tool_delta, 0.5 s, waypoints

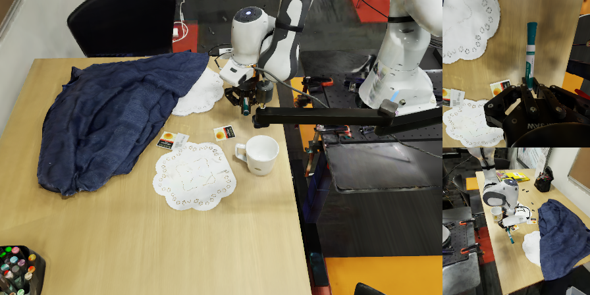R 80 891 876, 3 100 1, 100 -3 5, 19. Camera 951, 0 78 63, 100 0 0

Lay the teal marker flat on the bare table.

R504503534501499499481
